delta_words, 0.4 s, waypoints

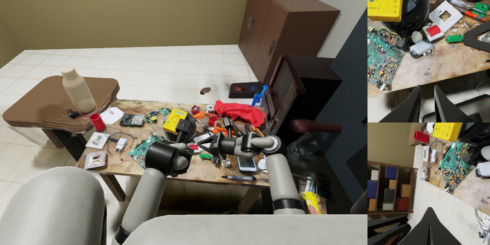R 56 543 412, -85 36 38, 44 89 13, 0. L -18 534 366, 14 79 60, 94 8 -33, 15. Base. Camera 746, -1 72 69, 100 1 0

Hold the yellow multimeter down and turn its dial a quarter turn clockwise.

R right 0 tipaway 0 L right 0 tipleft 1 open 1 B520501500
